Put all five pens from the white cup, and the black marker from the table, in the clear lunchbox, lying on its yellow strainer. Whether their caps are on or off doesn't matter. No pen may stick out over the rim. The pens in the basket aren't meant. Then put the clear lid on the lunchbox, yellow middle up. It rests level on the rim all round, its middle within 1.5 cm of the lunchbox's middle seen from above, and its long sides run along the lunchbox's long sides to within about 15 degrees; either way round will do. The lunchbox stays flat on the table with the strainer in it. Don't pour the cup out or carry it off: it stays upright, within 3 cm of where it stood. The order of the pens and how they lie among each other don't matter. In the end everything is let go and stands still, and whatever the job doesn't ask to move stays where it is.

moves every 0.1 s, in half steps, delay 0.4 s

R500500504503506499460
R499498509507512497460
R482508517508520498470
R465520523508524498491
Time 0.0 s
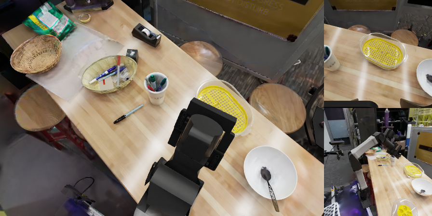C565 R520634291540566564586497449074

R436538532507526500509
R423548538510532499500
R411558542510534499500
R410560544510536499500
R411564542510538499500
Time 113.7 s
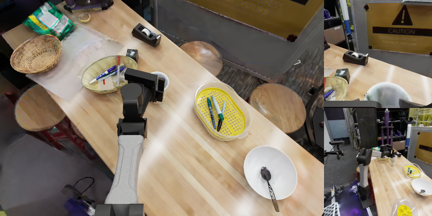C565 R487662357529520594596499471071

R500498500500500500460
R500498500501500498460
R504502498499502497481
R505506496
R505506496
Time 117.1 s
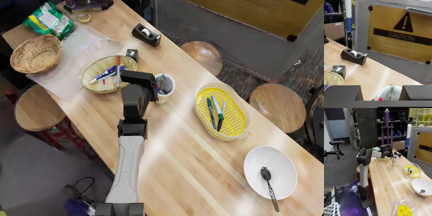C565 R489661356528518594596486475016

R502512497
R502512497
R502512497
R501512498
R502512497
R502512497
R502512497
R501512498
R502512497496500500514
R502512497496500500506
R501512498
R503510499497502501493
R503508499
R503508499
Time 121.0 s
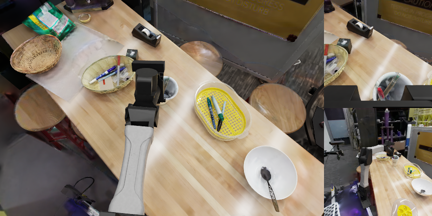C565 R491662346511558580599492492020

R495442532519486504500
R491444539525490501500
R489442545527490498500
R491442546530490497500
R491440546530492497500
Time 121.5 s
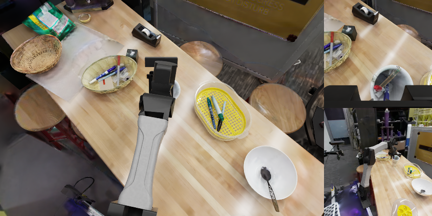C565 R495661341499570571600501500020

R491440546530492497500
R491440546530492497500
R493440547528492496500
R495442544528494496500
R498450538525496497500
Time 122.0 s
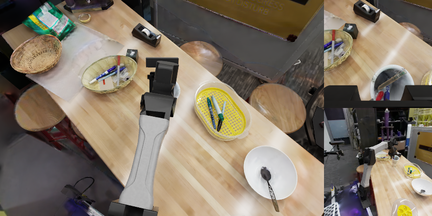C565 R494662341498571571600502501020

R500464528521498496500
R500474519514500497500
R500480512511500497500
R500488504
R498492499
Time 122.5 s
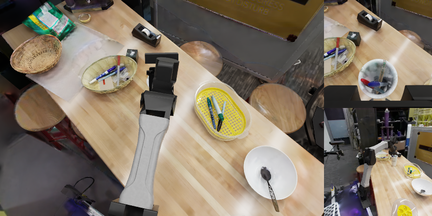C565 R494657345496564576600501504020

R496498495
R496500491
R496502491
R498498492
R501496494
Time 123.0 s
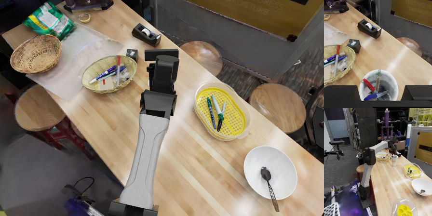C565 R494655348497560580600500504020

R500498496
hold
R501504498
R501504498
R501506498
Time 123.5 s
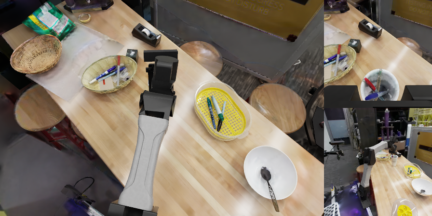C565 R494654347497560580600500504020

R501506498
R501500505499506506500
R501496514500510512500
R501502529501514517500
R505510545504518521500
R505538554500516519500
R507562558495514516500
R506564555497508510500
R504554551500504504500
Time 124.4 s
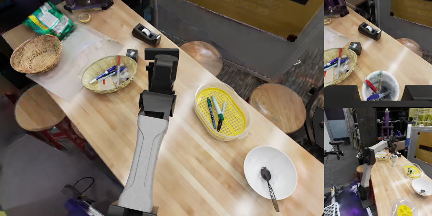C565 R493651348497558581600505500020

R500540549
R500536549506502501500
R500540549
R501550548
R501550540496502502500
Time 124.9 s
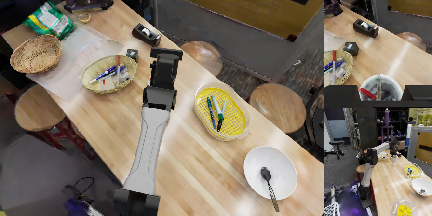C565 R494660354497561579599510496020

R500544538
R501532533498502503500
R503522530
R503514525
R504514521
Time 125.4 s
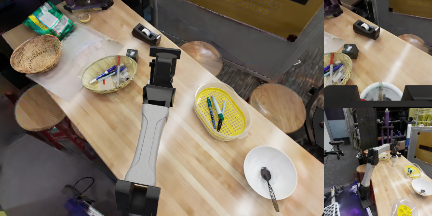C565 R493666359497561579599510496020

R504514521
R504514521
R504514521
R504514521
R503514518
R503510511
R501500505
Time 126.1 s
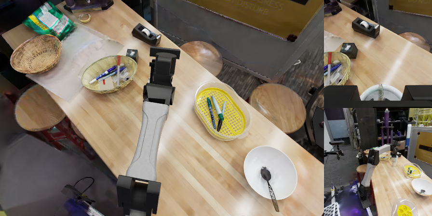C565 R493667360497561579599510496020

R501498505
R501498505
R502498504
hold
hold
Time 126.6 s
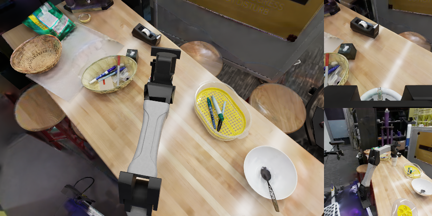C565 R493669362497562579599511495020

R502498501500500500495
R502500501500500500495
R502500501498500499491
R500502496498500499494
R499502495498500499494
R498504492497500501495
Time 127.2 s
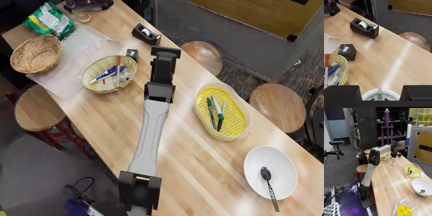C565 R493669363497561579599511495012

R500504493497500501495
R500504493497500501495
R500504493497500501505
R499504495
R499504495
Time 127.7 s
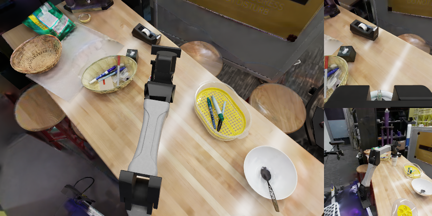C565 R494669363497560580599511495005

R499504495
R499504495
R499504495
R499502495
R499502495
R499502495
R499502495
R499502495
R499502495
R499502495
R499502495
R499502495
R499502495
R499502495
R499502497
R499502497
R499502497
R499502497
R499502497
R499502497
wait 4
R500494500
R500488500
R502478504
R505468515
R507454530511498497500
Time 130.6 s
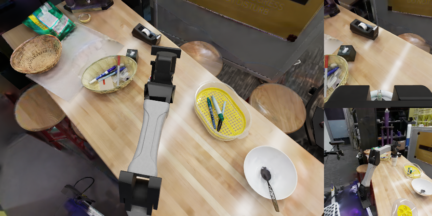C565 R493669363497561579599511495005

R511444540515498498500
R513426543525498497500
R513408543534498495500
R510404537538498495500
R513402533541498494500
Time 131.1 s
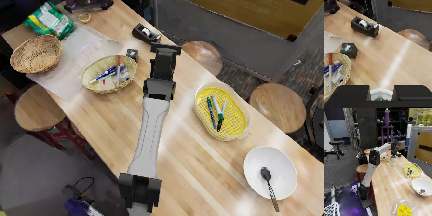C565 R493663360497564577599512494005

R513394524544498494500
R516368517552498492500
R516334508559498491500
R515308502565498490500
R512314503560498490500
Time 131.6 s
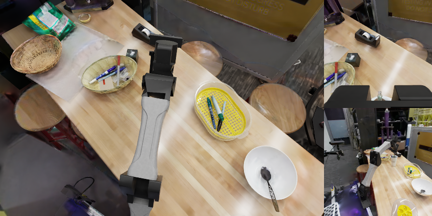C565 R493655362497559581599511495005

R508338502553498490500
R508388514540498492500
R510424522532498494500
R511438525529498494500
R511438525529498494500
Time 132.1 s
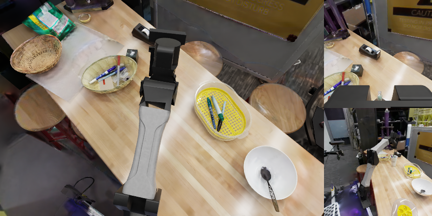C565 R494636357499544590600509497005

R511438525529498494500
R512438526529498494500
R512438526529500494500
R511442525526500495500
R506448520524500496500
R503454518521498496500
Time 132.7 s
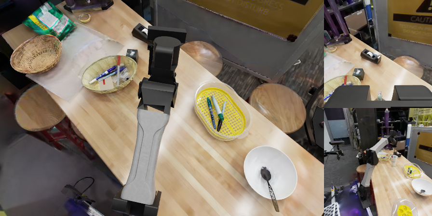C565 R494634357498542591600509497005

R502460513516500496500
R502470508512500496500
R502478504508500498500
R502484501
R501488498
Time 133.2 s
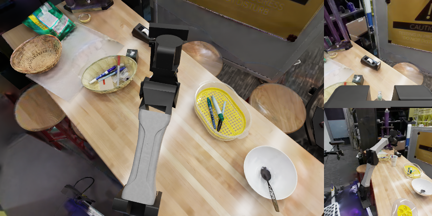C565 R495629360499535594600508499005

R499492497
R499496497
hold
hold
hold
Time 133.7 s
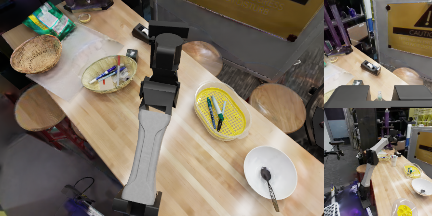C565 R496627361499531595600507499005

hold
R500504500
R500504500
R503506495497496498507
R506506490497492498500
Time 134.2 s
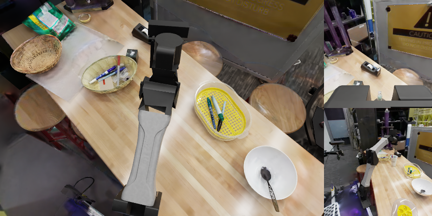C565 R496626360499531595600507499005

R523508477494490494500
R538508465492488493500
R563514447492486490500
R578522437490484489500
R590544433483484490500
R592562437480484490500
R590586440475482492500
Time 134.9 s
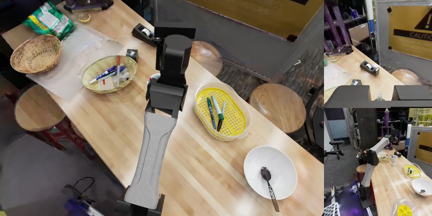C565 R501625358496530595600505502005

R585600441474482493500
R582606442473480495500
R585612444472482497500
R589610449472482497500
R596614458473484498500
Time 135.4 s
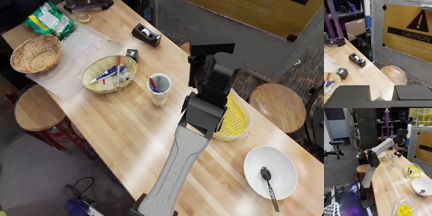C565 R525628343496534594600496506005

R583618478477488500500
R563620492480492502500
R534618506482494506500
R514618516482496510500
R509618520484498511500
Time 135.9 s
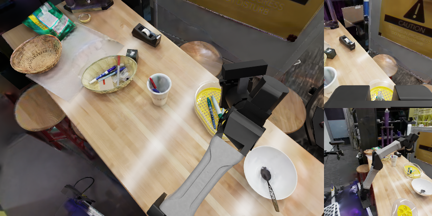C565 R547639331495543590599490510005

R509610520485500510500
R507610523482500510500
R502608524479502511500
R501600545481502507500
R500598558482502506500
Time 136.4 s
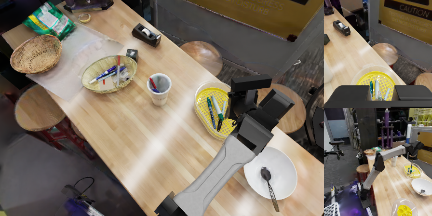C565 R551655330493551586599495511005

R501592568486502503500
R501586568491502504500
R501594557491504504500
R502602550488504504500
R502606539484504504500
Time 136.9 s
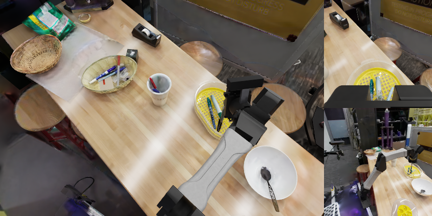C565 R551664337491554583599497512005

R499614532480502506500
R497610524479502508500
R495602516480502509500
R494586510483502508500
R490572508486500508500
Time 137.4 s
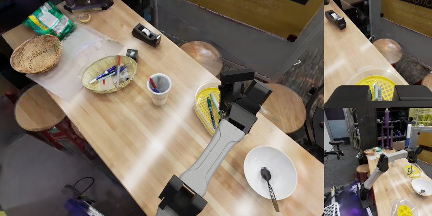C565 R550671345492555583599495513005

R490570508486500508500
R490570508486500508500
R490570508486500508500
R490568508486500508500
R490568508486500508500
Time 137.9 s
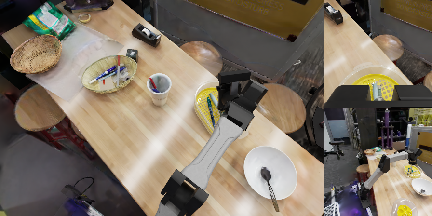C565 R551676346491557582599497513005

R491562506487500506500
R493544500490502505500
R498518496495502504500
R500500493
R501498491
R501498491
R500498493
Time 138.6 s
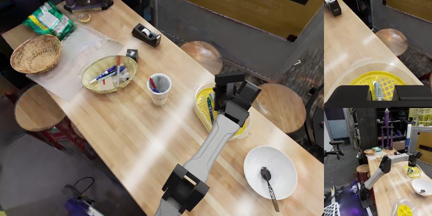C565 R549684348490561579599500513005

R500492496
R498492496
R498492496
R498492496
R498492496
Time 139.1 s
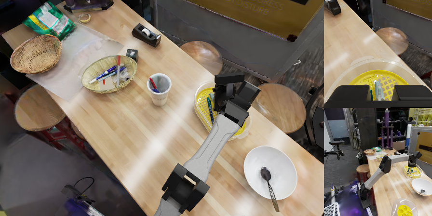C565 R549685348489562578599501513005

R499492497
R498492499
R498494499
R498492499
R498494499
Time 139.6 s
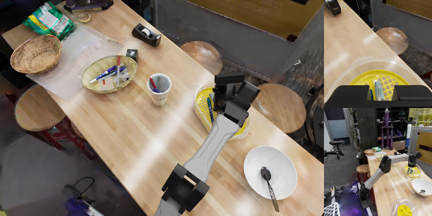C565 R549685348489562578599501513005

R500494500
R500494500
R502494501
R502494501
R502494501
R503494502
R503494502501500498519
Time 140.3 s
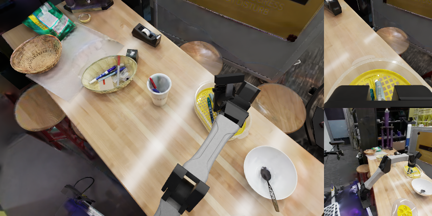C565 R548685347489562578599502513005

R503494502501500498519
R503494502502500497513
R505494503
R505494503
R505494503
R505494503
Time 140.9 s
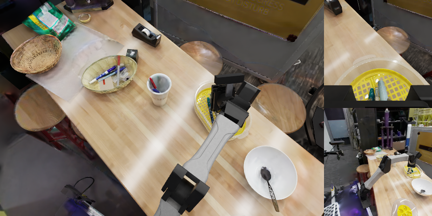C565 R548685347488562577599502513025

R503486502
R502476504505500496500
R502448504513498494500
R501420505520496491500
R480386502532490494500
R456366499543482495500
R415378490546472505500
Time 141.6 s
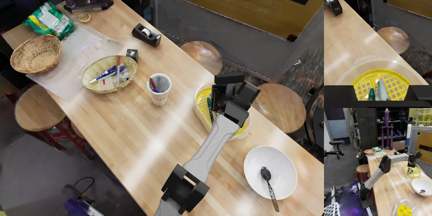C565 R548684347489562578599502513025

R384400486547464512500
R366424486543458517500
R363440487541456520500
R357444488540454519500
R352442485540454519500
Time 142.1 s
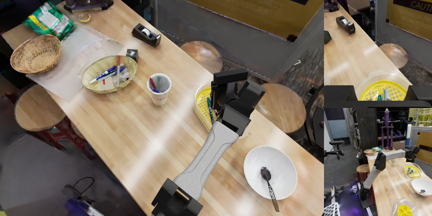C565 R539662342483545588598496521025

R360446488539456517500
R369450488536460515500
R404480505526472511500
R433510518515484507500
R460528520506490506500
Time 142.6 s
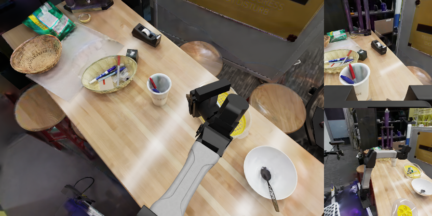C565 R514652336459522589591501542025

R475538515500494504500
R488532512498496503500
R491528511496496502500
R491524511495496504500
R492526509495496504500
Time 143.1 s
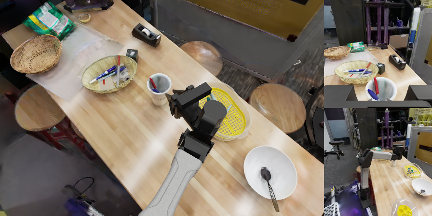C565 R501650336449510585586499552025

R492526509495496504500
R492526509495496504500
R492524509495498504500
R495524509495498504500
R497520505
R502514501
R501508498
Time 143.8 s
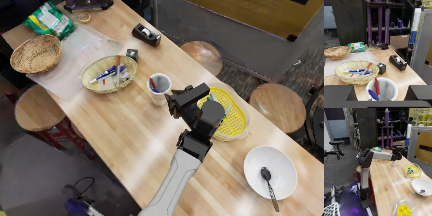C565 R500651337448510585585499553025

hold
hold
hold
hold
R501494505503502499540
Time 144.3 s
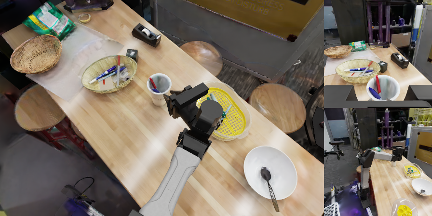C565 R500654337447511584585501553025

R503492511504504498540
R497492520504504498533
R491498530503504499511
R484502537
R482504545
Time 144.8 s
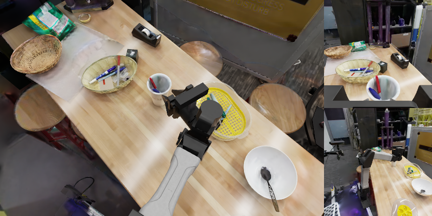C565 R500653338447510584585501553059

R484500546504504498500
R485492547505504496500
R488488542508506495500
R491488539508506495500
R494492534508504495500
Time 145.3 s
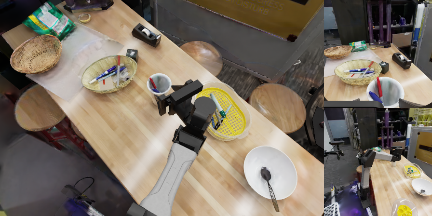C565 R495658343446511584584503554069

R495498532505504496500
R497500528504504498500
R496496526504504498500
R496492521
R497496517501502498500
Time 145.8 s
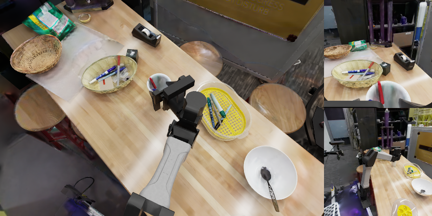C565 R491661348446511583584502554069

R499496513
R502496513
R502496513
R502496513
R500494512
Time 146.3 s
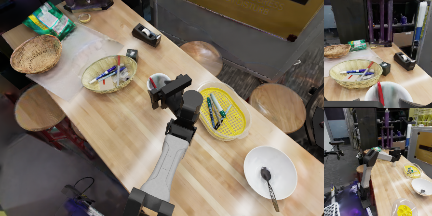C565 R490662349446511584584501554069

R501496510
R500496507
R502496504
R503496502
R502496501
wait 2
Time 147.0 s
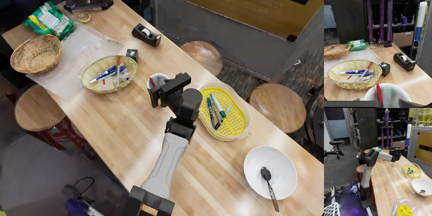C565 R490662351447511584584501554069

hold
hold
hold
R500498500503500499460
R500498500502500501460
